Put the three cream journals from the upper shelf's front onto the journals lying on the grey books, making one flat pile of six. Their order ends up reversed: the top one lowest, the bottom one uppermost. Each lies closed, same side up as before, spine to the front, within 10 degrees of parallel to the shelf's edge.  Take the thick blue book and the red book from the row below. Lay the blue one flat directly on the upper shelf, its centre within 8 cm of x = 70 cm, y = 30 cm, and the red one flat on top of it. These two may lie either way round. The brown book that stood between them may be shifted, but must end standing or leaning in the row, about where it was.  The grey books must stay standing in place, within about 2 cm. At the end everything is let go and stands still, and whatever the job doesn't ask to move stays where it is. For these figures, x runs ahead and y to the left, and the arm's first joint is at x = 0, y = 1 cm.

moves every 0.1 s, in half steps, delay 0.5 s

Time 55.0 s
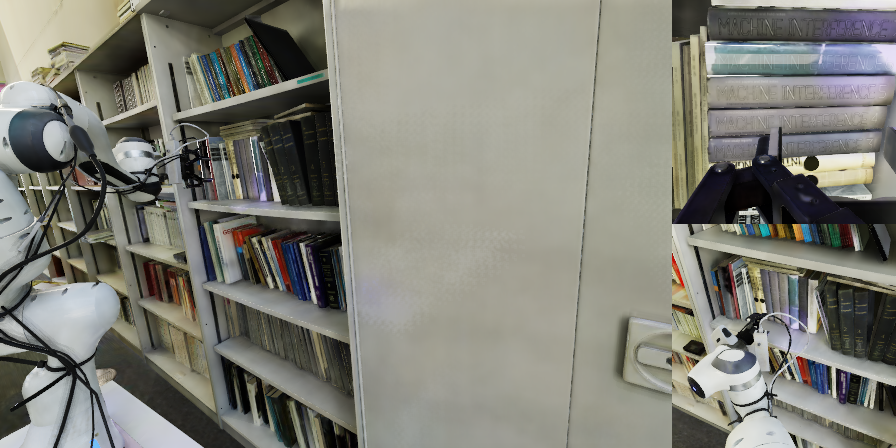C513 R383512554566512574500599484073e357487393

R545632456493498505500
R546634462493496507500
R552634475493494507500
R556638488493492507500
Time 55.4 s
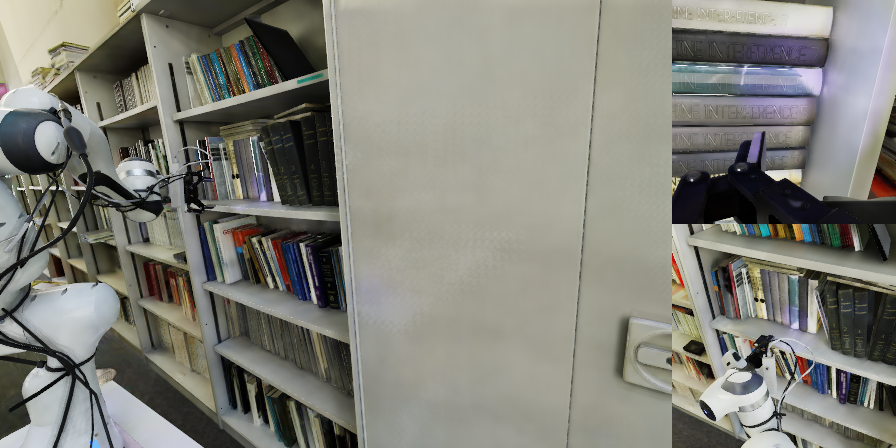C513 R388534545567519572499597476087e358487388

R564640504493492507500
R571644515493490507500
R575640525493490507500
R578636534493490507500
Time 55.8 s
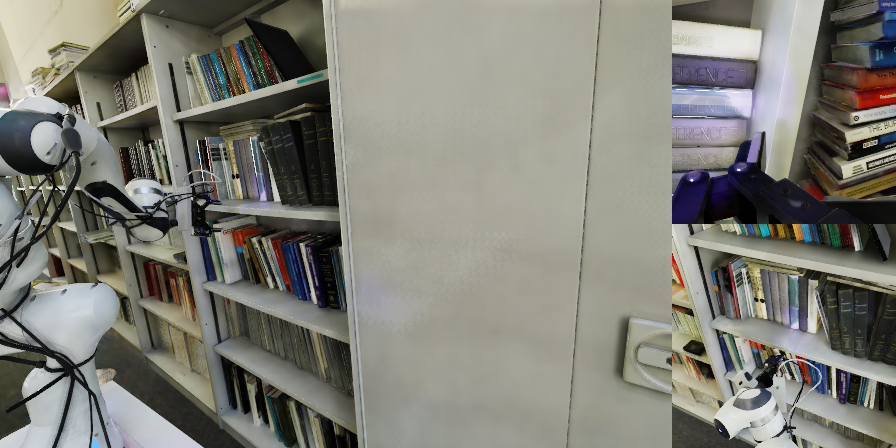C513 R395554537568524570499595469087e359487389

R583616553493494507500
R586598572495496507500
R591572593497498508500
R595556607497498508500
